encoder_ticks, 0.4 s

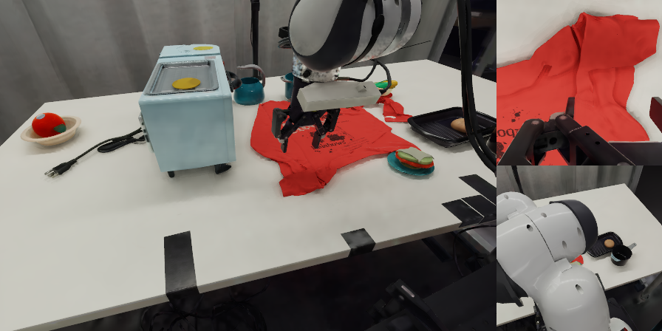R joints 5 18 5 -133 0 155 18, 529 99 70, 5 4 -100, 15 99 5, 75. Camera 137 378 391, 73 -28 -62, -38 -93 -3
2101,2254,2108,538,2053,3807,2254,75

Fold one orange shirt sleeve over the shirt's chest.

2118,2260,2084,551,2025,3767,2302,76
